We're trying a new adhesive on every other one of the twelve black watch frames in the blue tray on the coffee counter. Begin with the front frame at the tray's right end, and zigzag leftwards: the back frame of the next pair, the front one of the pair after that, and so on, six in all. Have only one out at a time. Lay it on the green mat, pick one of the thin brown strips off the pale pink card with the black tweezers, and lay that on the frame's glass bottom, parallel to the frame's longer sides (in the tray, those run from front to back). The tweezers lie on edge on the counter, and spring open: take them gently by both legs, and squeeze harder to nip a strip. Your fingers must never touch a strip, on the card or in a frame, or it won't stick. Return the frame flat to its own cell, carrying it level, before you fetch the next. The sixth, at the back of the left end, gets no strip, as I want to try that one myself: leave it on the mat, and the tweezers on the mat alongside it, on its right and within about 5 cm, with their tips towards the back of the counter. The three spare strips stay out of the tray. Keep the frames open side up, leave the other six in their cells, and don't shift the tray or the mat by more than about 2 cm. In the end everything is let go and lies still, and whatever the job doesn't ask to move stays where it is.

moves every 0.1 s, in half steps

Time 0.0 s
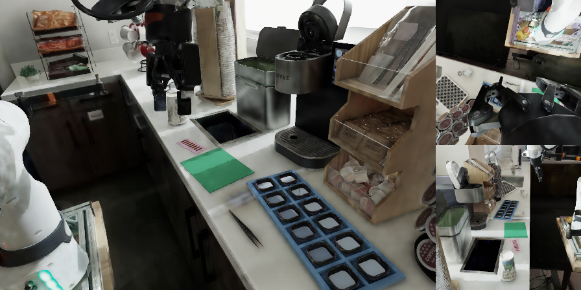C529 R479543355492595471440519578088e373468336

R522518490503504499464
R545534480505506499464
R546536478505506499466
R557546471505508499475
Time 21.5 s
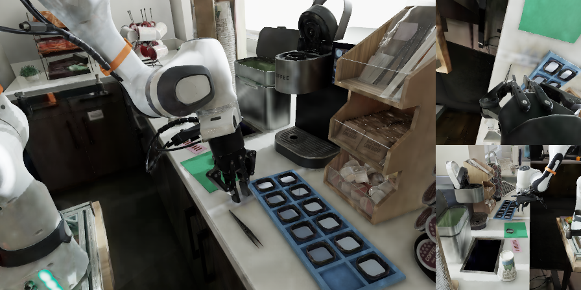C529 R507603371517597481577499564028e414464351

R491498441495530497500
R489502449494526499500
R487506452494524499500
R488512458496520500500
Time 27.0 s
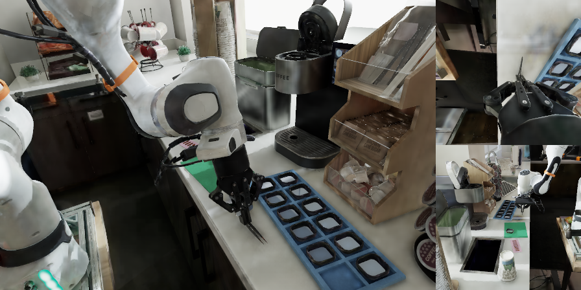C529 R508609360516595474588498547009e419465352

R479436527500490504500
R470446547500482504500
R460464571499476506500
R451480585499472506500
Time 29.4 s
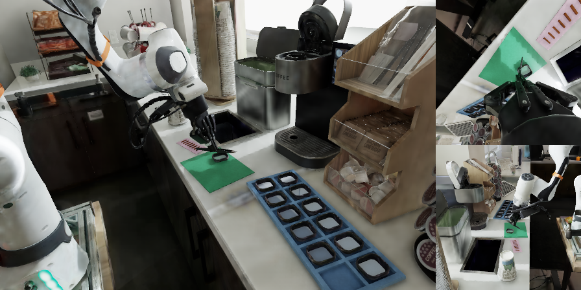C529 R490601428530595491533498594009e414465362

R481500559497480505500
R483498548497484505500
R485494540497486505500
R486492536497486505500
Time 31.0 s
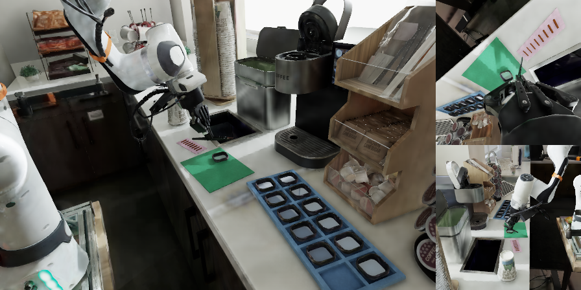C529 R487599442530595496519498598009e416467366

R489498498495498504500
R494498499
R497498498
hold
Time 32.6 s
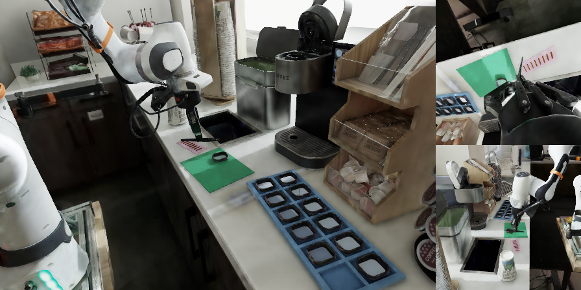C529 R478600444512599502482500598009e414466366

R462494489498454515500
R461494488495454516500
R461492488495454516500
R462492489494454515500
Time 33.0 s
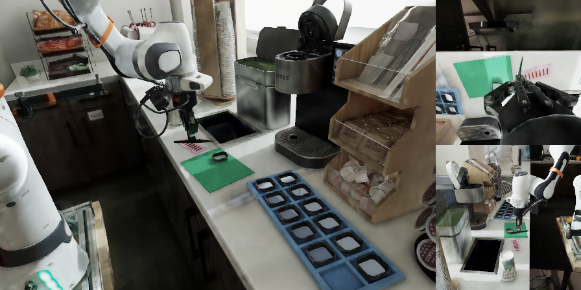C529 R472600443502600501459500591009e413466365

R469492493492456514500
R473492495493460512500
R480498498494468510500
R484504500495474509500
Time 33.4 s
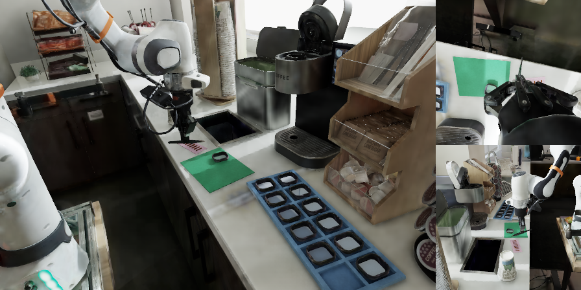C529 R467600442495600497441499581009e413466366

R491512499495482504500
R496518500496488502500
R502518501497492501500
R504520500
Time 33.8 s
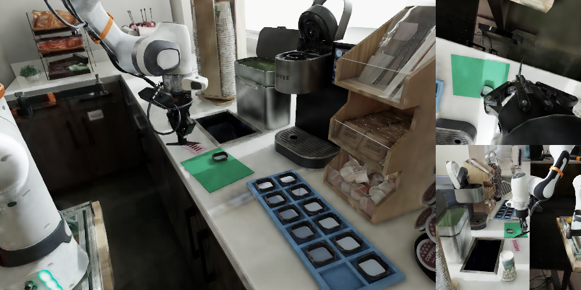C529 R464601442493600495435499576009e414466366

R509520501
R511518502
R512516503
R514512504
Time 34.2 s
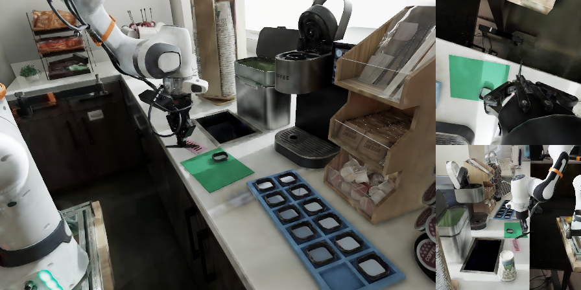C529 R464603441492599494435499576009e415467367

R516508505
R516506505
R516506505
R516506505
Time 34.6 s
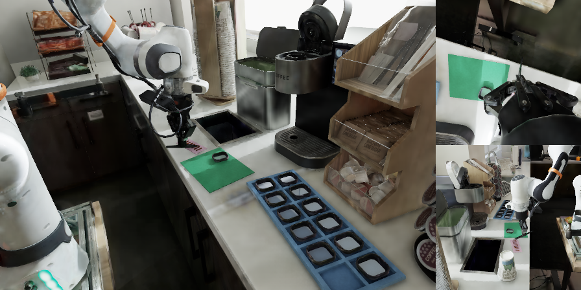C529 R464604442492600495435499576009e415467368

R513506501
R510504499
R507502497
R504500498
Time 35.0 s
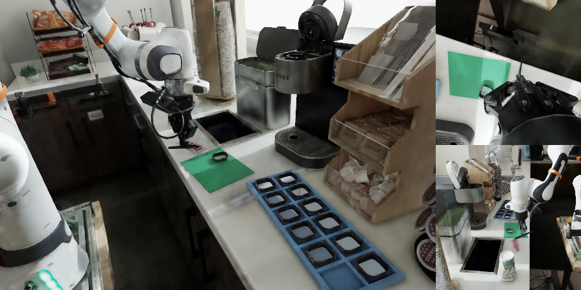C529 R465604442494600495434500575009e416467368

hold
hold
hold
hold
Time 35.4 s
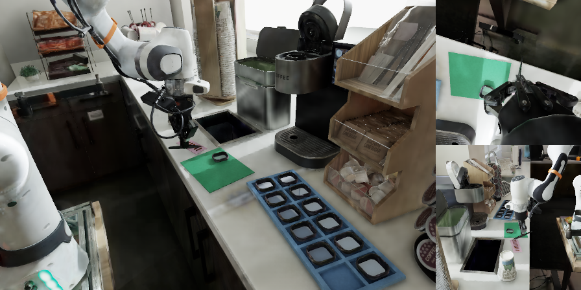C529 R466604442494600495435500576009e416467368

R500504500
R500508500
R500510500
R498512499
R498510499
R498510499
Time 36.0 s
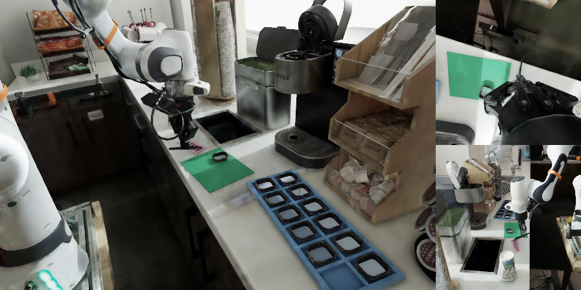C529 R466606442494600495435500576009e417467369

R498506499
R498504499
R498504499
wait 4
R499504497
R499504497
R499506497
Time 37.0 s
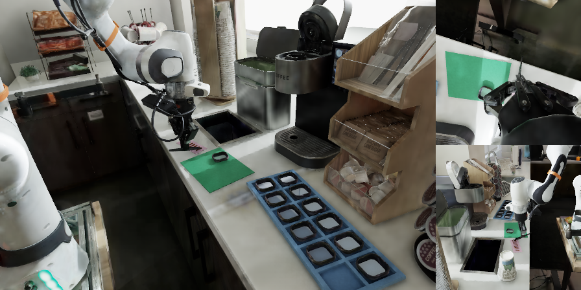C529 R466607442494600495435500576009e417468369

R499504497
R499502497
hold
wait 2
R498500499500500500491
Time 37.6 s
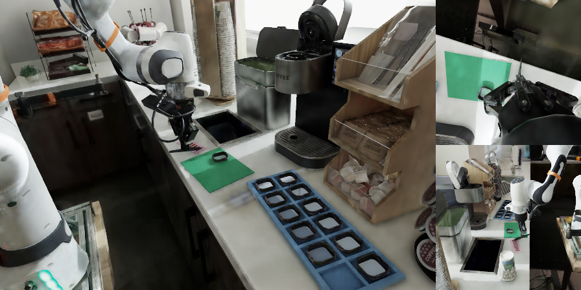C529 R466607442494600495435500576009e418468370

R498500499500500500491
R498500499500500500493
R498500499500500500495
R498500499500500500495
R498500499500500500495
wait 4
R498484499
R498470499
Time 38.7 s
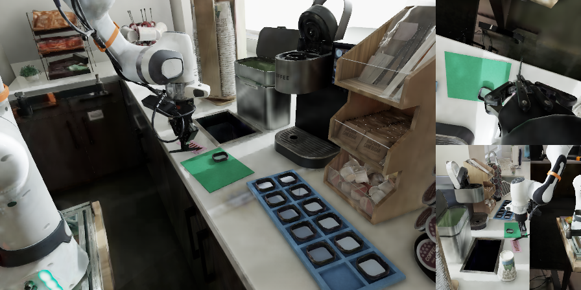C529 R466607442494600495435500576005e418468370

R499460497
R498452496
R500454488501506498495
R503460483505510496495
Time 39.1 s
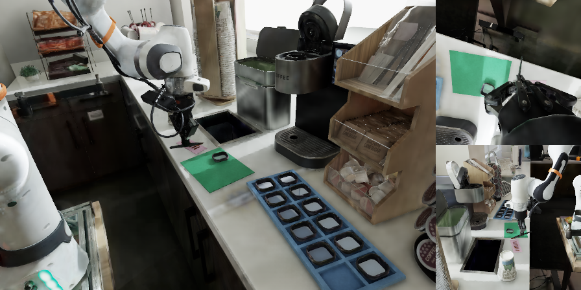C529 R467603442496600496436501577005e415467367

R511472474511518490495
R517482468514524485495
R525488462518528478495
R530490457518532474495
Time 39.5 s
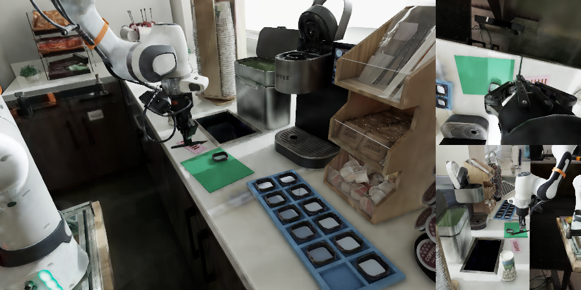C529 R469601440502600502443500582005e411465364

R536488452518534469495
R537488450517534468495
R535488453516532470495
R532490458512528472495
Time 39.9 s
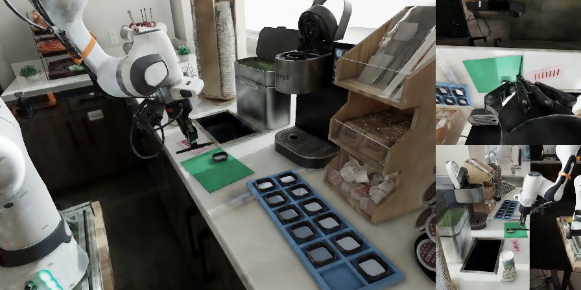C529 R476601433521597510460500592005e407464359

R525502466510524476495
R523510474507520481495
R517510482505514487495
R516512489502510492495
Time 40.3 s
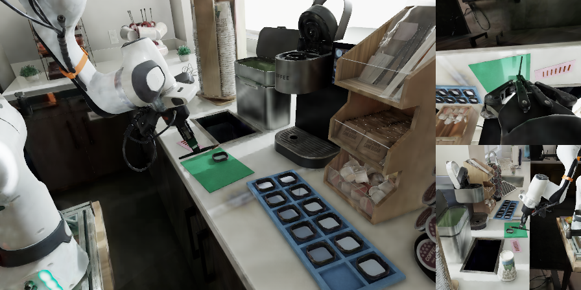C529 R477603429531594511468500595005e406464359

R515514495503508495495
R514518499502506497495
R513520501
R514516504
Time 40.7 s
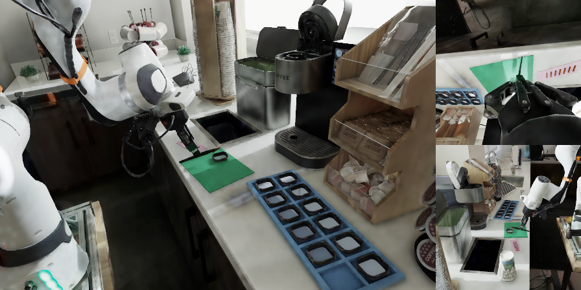C529 R477605427533594510470500596005e408464360

R516514508
R517514510
R519510511
R519506511
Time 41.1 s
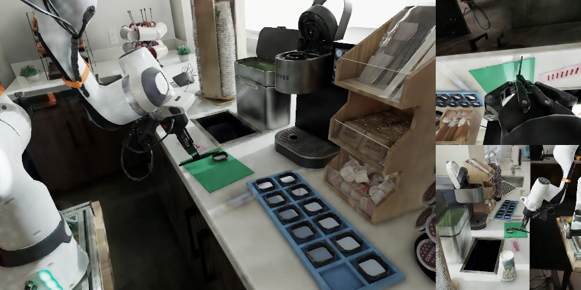C529 R477607427533594510471500596005e410464360

R521502512
R521498512
R519496511
R519496511
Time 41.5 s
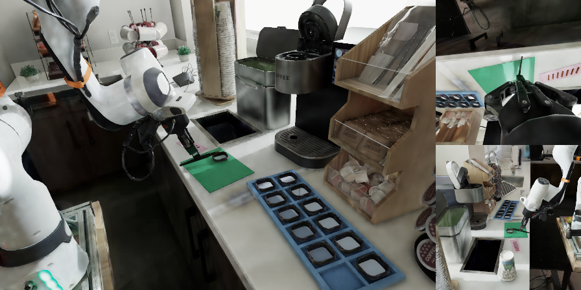C529 R478607428533594511471500596005e411465361

R516498508
R511500504
R506502501
hold
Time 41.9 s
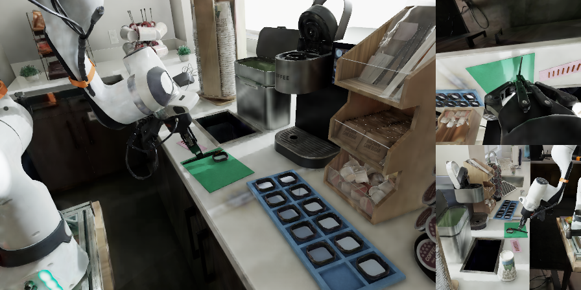C529 R480607429533594511471499596005e413465361

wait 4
R500498496
R500498496
R500498496
R500498496
R500498496
R500502496
R499504497
R499508497
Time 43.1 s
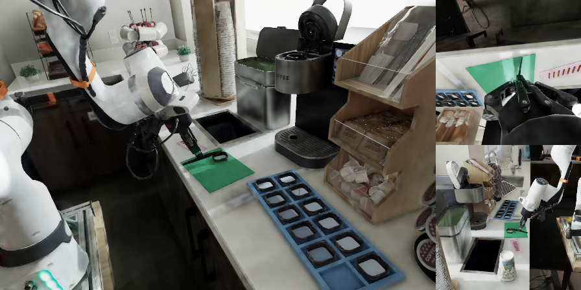C529 R479608429534594511470500595005e413465361

R501510498
R500512500
R501512503
R500510504
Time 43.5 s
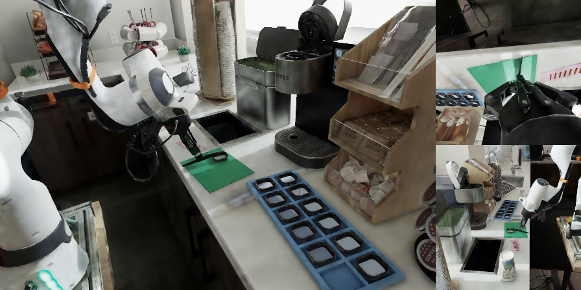C529 R479608428534593510470501595005e414465361

R501508505
R501508505
R501506505
R501506505
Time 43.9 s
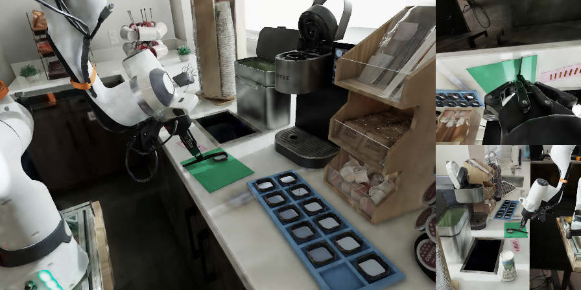C529 R479609428534593510470500595005e414465361

R501506505
R501504505
R501504503
hold
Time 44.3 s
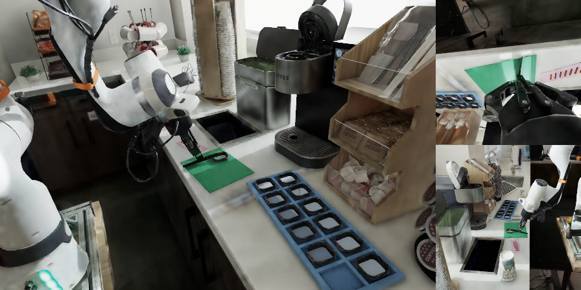C529 R479609429533594510471500596005e415466362

hold
R500498500501500498514
hold
hold
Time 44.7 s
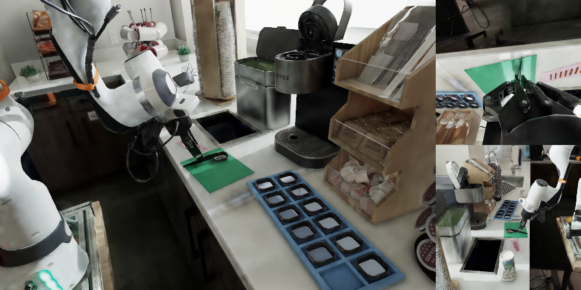C529 R480610429534593511471500596014e416466362

R500498500500500500494
R500498500500500500488
R500498500500500500490
hold
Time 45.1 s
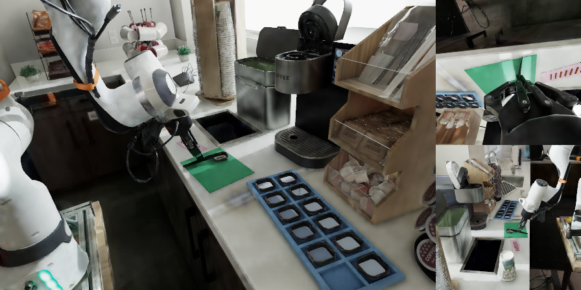C529 R480610429534593511471500596007e416466362

hold
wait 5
R498490499
R498480499
R499472497
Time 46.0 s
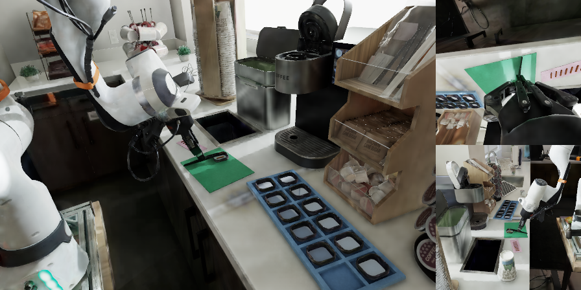C529 R481609429533594511472499596007e415466362

R497470493
R506474478496496502500
R517480464494496506500
R530490450494496510500
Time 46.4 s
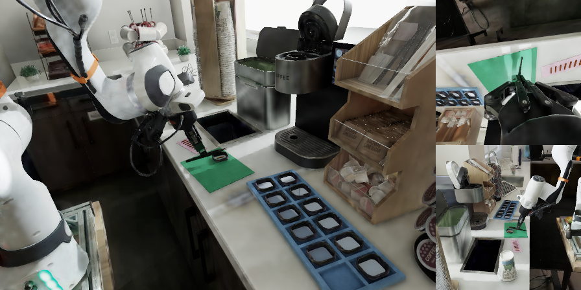C529 R483605428532594511472498596007e412465361

R535498446494496510500
R530504450494494510500
R523512458494494510500
R516516470495494509500
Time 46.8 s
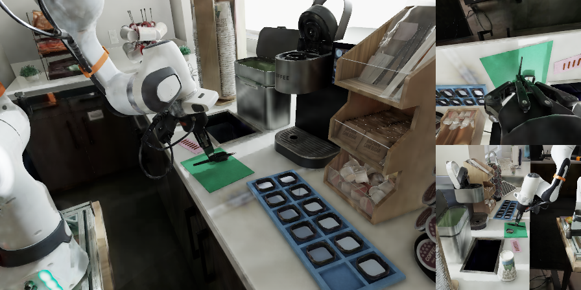C529 R489605421527596510471498596007e412465359

R511518478495496509500
R506520485496496507500
R504522493496498507500
R504524498497498505500
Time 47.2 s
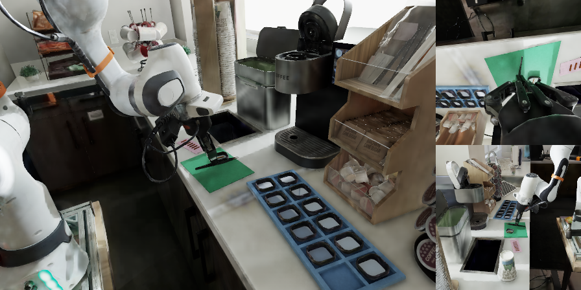C529 R491607417524597509470499596007e414465359

R504524500497498505500
R503524502
R503522502
R503518502
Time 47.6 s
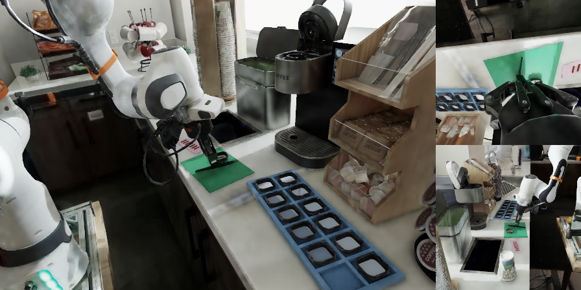C529 R490609417523597508471499596007e416465360

R504514500
R506510501
R506508501
R505506503
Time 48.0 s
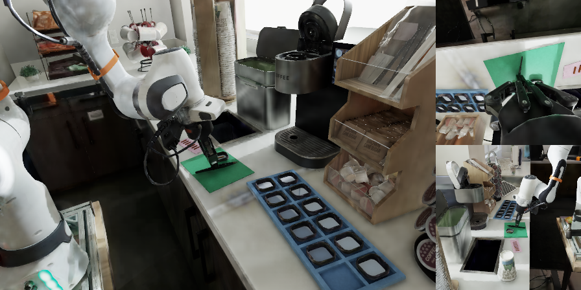C529 R490610417522597508470499595007e417466361

R505506503
R503506502
R502504504
R500502504
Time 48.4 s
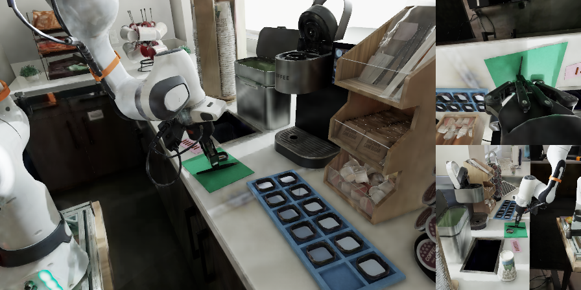C529 R491611417522597507469500595007e418466361

R500500504
hold
hold
hold
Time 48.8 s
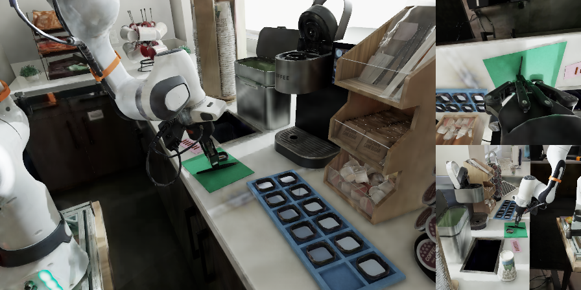C529 R491611417522597508470500595007e418466361

R500498500501500498516
R500496500501500498516
R498496499500500500514
R497496498500500500506
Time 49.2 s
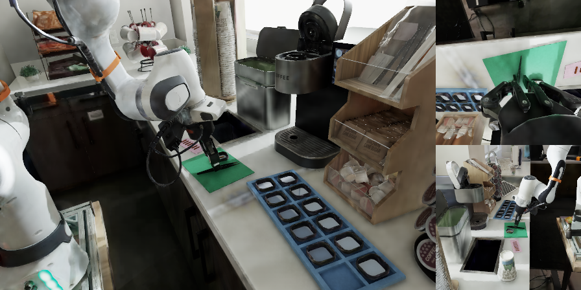C529 R491611418523597508470499595024e418466361

R497482498
R497468498
R498458499499500502532
R497452498497498501532
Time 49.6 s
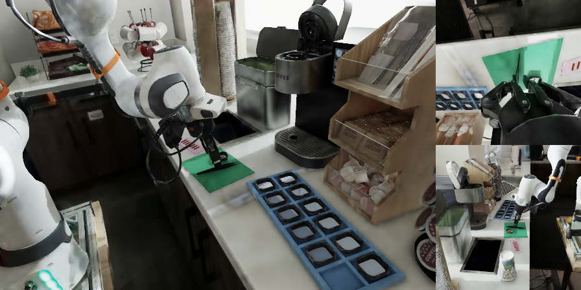C529 R492608419523597509471498596030e417466361

R496458507493498508530
R495466516492498514521
R498478534489498522513
R503486550489496526500
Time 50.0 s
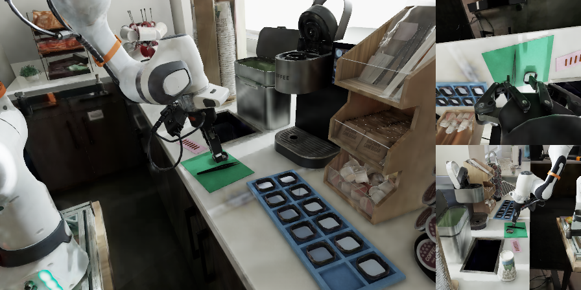C529 R493603421519598506471500596056e414465360

R502494543493496524500
R503508546493496524500
R499518541495496525500
R497522540495496525500
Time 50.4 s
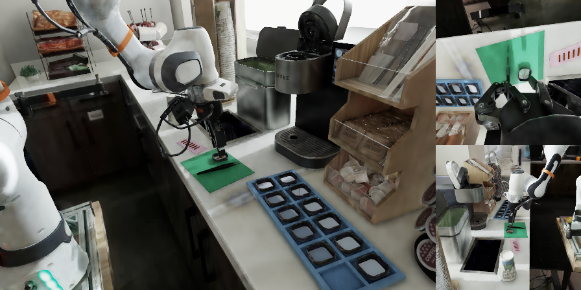C529 R494603426512599503471501596056e418466363

R495524536497496521500
R493522531496496519500
R492520525497496517500
R489518522498496515500
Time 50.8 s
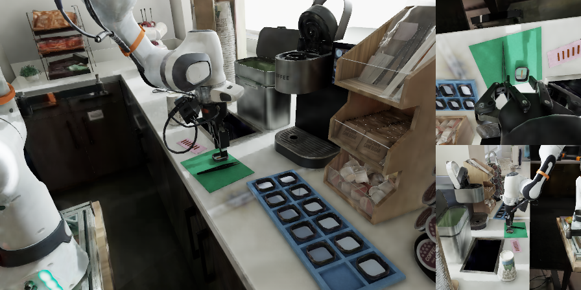C529 R496606430506600501471501596056e424469366

R489514519499498513500
R486514515499498513500
R486514512498498511500
R487510511498498511500
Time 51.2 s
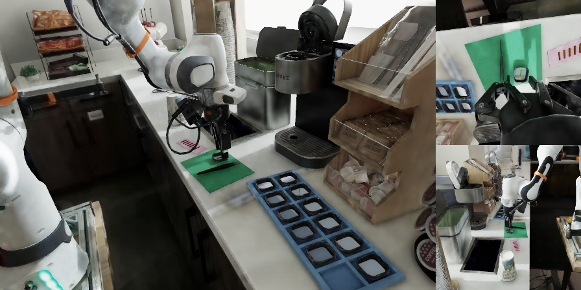C529 R496608432504600500471501596056e427470368

R485506510499498509500
R486502508499498509500
R485500505499498509500
R485498505499498509500
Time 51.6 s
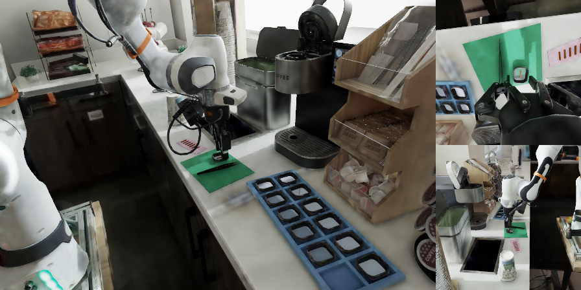C529 R496609432503600500471501596056e428471368

R485498505499498509500
R488498504500498507500
R493500503
hold
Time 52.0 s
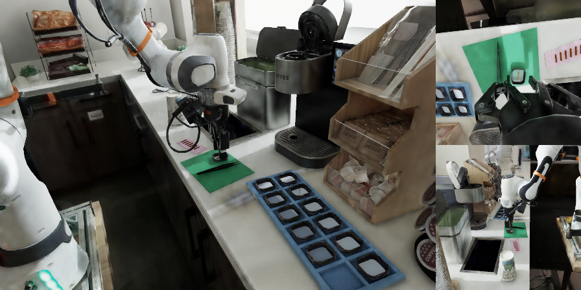C529 R494609433500600500470500595056e428471369

hold
hold
hold
hold
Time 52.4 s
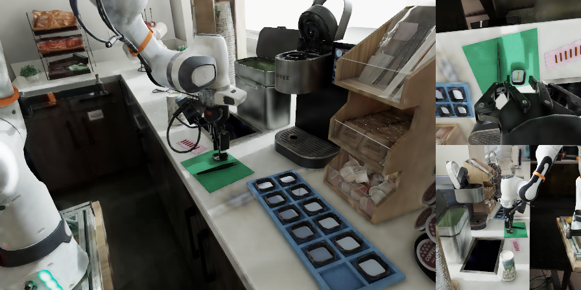C529 R494609433500600500470500595056e428471369

hold
hold
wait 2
R499504502500498500500
R499508502
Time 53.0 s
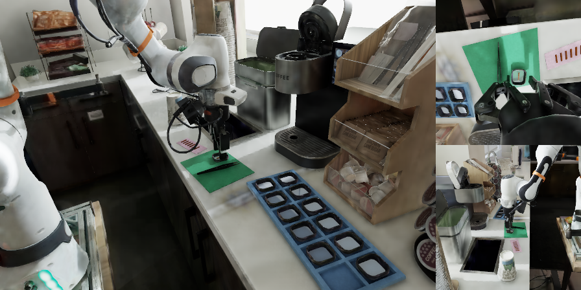C529 R494609433500600500470500595056e428471369

R499512502
R499514502
R502514501
R503514502
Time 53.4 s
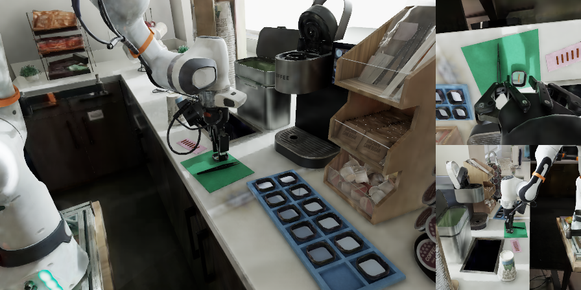C529 R493611433498600500470500595056e429471369

R505510503
R507506504
R507504504
R507504504
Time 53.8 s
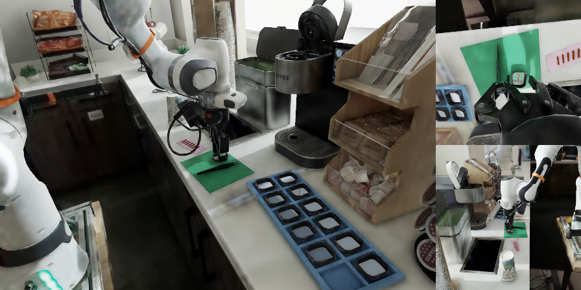C529 R493611433498600500470500595056e429472369

R505504503
R504504500
R503502499
hold
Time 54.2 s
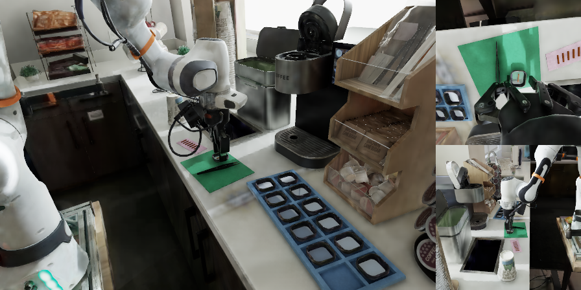C529 R494612433499600501470499595056e430472369

hold
hold
hold
hold
